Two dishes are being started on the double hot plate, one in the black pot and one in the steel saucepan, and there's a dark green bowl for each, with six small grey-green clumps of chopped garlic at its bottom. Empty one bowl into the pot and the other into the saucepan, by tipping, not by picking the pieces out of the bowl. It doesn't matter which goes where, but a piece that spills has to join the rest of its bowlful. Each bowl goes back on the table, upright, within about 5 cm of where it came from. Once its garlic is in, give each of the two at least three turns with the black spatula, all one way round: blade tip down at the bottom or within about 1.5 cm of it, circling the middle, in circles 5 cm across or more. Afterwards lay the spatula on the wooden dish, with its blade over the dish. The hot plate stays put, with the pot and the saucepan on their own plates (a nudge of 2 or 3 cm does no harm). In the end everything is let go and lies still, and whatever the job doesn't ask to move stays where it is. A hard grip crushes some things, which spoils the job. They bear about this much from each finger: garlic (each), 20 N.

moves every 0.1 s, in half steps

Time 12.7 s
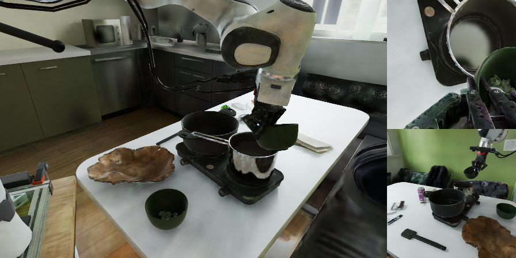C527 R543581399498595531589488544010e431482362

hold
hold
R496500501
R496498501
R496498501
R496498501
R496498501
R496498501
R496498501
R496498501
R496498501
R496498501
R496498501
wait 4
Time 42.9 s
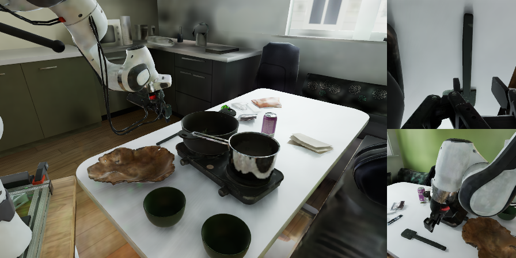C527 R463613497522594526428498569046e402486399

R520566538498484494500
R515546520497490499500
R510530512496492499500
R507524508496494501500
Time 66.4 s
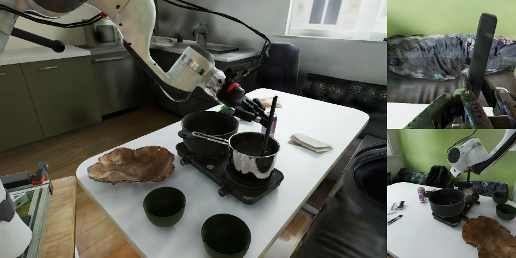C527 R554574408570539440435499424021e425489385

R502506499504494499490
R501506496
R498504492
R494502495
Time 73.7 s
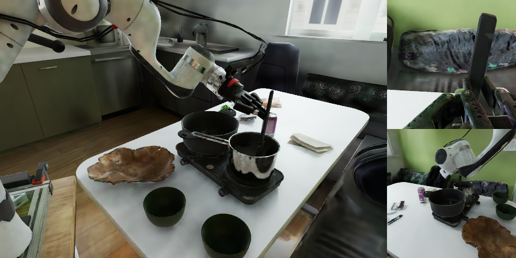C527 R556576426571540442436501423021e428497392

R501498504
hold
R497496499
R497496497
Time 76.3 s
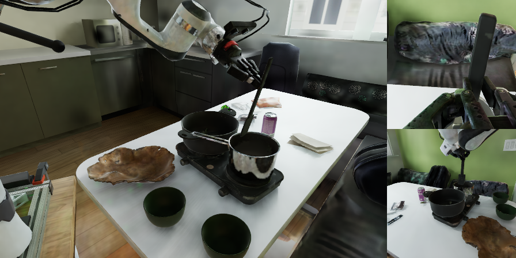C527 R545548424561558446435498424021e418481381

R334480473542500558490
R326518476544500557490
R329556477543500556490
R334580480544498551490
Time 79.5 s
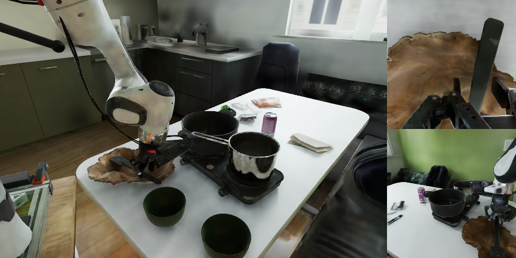C527 R454628417475595520436499423046e412472370

R508506504
R503502501
hold
hold
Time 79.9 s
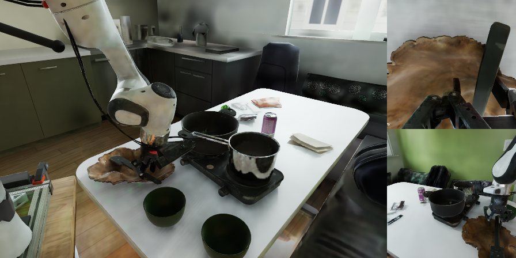C527 R455629418475595520436499423046e413473370

R497490499
R497482499
R499462498500500500519
R499442498500500500519
R500398494500500500516
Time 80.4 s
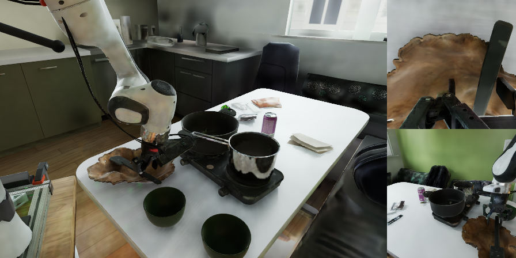C527 R456627419476595521437501423061e411471369

R496362489499500503508
R496338480
R493330473
R488360470
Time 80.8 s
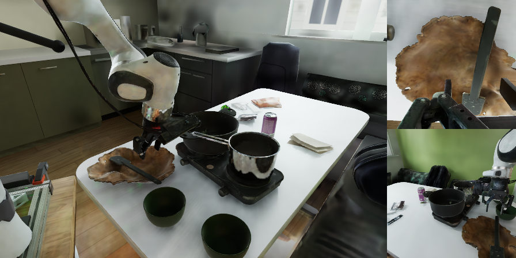C527 R458607420476595522437502422066e400466360

R484396469494502502500
R480442471492502502500
R478474471492502502500
R479492473493502504500
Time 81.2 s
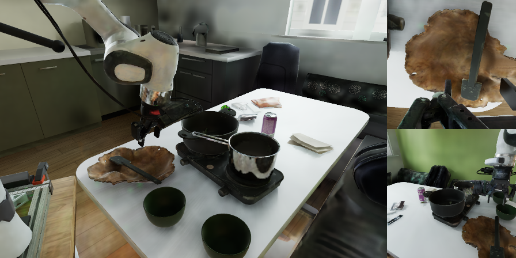C527 R459597420477595522437503422066e393463354

R479498473493502504500
R481498474493502504500
R484496476493502504500
R486494481495502504500
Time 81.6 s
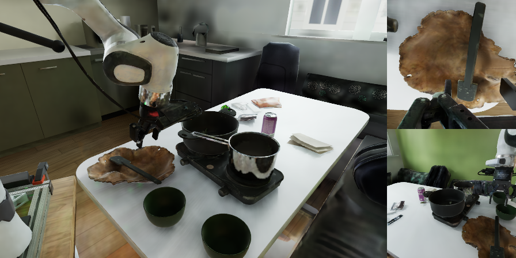C527 R457598417476595521437501422066e393463354

R490492488
R492492496
R496496499
hold
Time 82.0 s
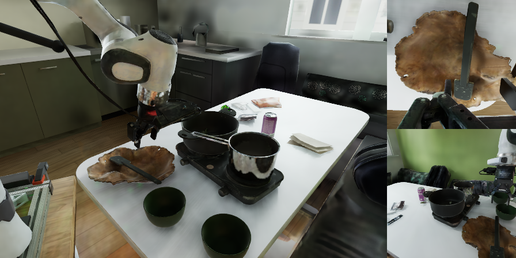C527 R456596416475595520436500423066e391462353

hold
R501504504
R501502504
R503502503
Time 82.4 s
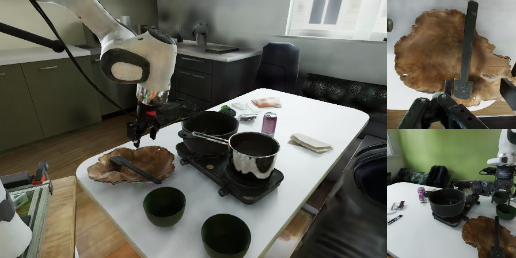C527 R456596416475595520437499423066e391462353

R503502501
R504502501
R503502501
R503502501
R503502503
R503502503
R503502503
R503502503
R503502501
R503502503
R503502503
R503502503
R503500503
R503500503
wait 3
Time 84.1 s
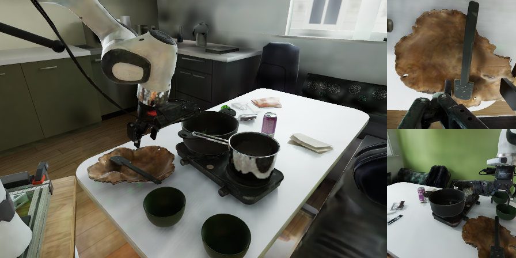C527 R456597416475595520437499423066e392463353

hold
hold
hold
hold
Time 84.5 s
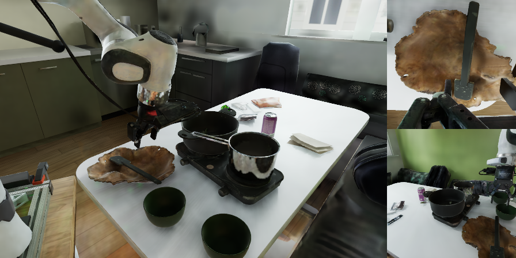C527 R456597416475595520437500423066e392463353

hold
hold
hold
hold
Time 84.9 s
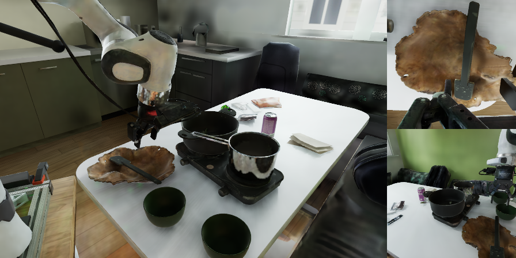C527 R456597416475595520437500423066e392463353

hold
hold
hold
hold
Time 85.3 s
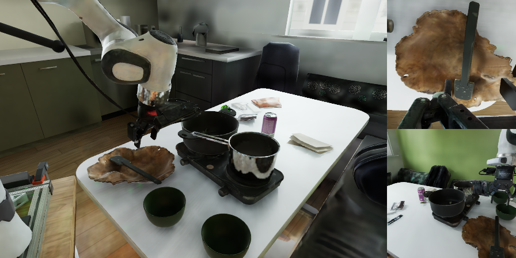C527 R456597416475595520437500423066e392463353

done
